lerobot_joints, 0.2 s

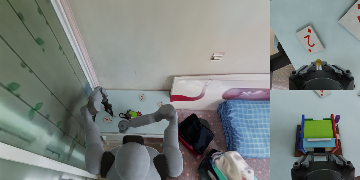R joints 21 86 -83 100 145 31 78, 435 53 64, 47 -14 -87, -27 -96 1, 31. L joints -28 -70 130 -36 98 25 -84, 500 247 46, -42 -35 -84, 90 -28 -33, 13. Camera -103 -24 1396, 56 3 -83, 3 -100 -2
{"right_j1.pos": 20.9, "right_j2.pos": 85.5, "right_j3.pos": -82.8, "right_j4.pos": 99.7, "right_j5.pos": 145.0, "right_j6.pos": 30.5, "right_j7.pos": 77.5, "right_grip.pos": 35, "left_j1.pos": -28.3, "left_j2.pos": -69.6, "left_j3.pos": 130.2, "left_j4.pos": -36.0, "left_j5.pos": 97.8, "left_j6.pos": 25.1, "left_j7.pos": -84.5, "left_grip.pos": 14}

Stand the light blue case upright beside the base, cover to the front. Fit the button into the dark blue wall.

{"right_j1.pos": 20.2, "right_j2.pos": 85.8, "right_j3.pos": -83.4, "right_j4.pos": 98.9, "right_j5.pos": 144.6, "right_j6.pos": 30.7, "right_j7.pos": 76.9, "right_grip.pos": 18, "left_j1.pos": -28.3, "left_j2.pos": -69.6, "left_j3.pos": 130.2, "left_j4.pos": -36.0, "left_j5.pos": 97.8, "left_j6.pos": 25.1, "left_j7.pos": -84.5, "left_grip.pos": 0}
